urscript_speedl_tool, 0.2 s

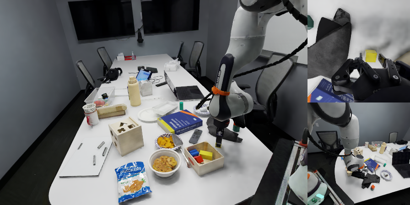R 301 591 703, 0 100 0, -41 0 -91, 53. Camera 618, -4 42 91, 100 9 0

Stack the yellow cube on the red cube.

speedl(in_tool([0.000, 0.000, 0.000, -0.02, 0.02, -0.01]), a=5)
rq_move(220)
